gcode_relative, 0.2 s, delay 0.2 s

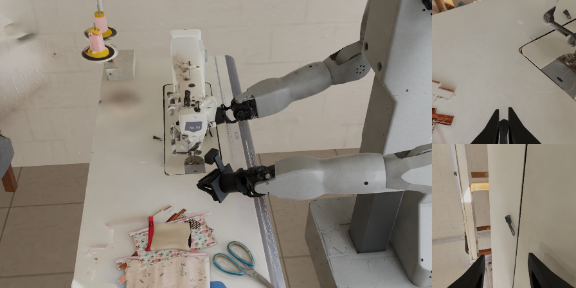R 713 -92 36, 96 2 -28, -28 -1 -96, 41. L 675 210 52, 71 -52 -47, -60 -80 -2, 9. Base. Camera 760 1349 1129, -9 -77 -63, -99 11 0

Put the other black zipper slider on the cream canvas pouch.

T1 G91 G1 X21.9 Y3.3 Z0.4 A-0.2 B-0.4 C0.0 S42.3
T2 G91 G1 X14.8 Y23.9 Z-1.4 A0.2 B0.3 C3.9 S0.0
